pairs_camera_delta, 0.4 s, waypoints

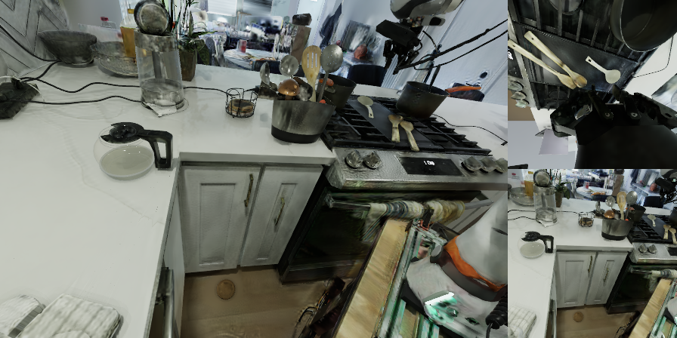R 567 -413 878, 9 59 81, -39 -72 57, 45. Camera 379, 15 -76 -63

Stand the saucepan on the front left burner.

position x=-177 y=+38 z=-8 rotation rx=-10.0 ry=+1.6 rz=+24.0 grip=+1
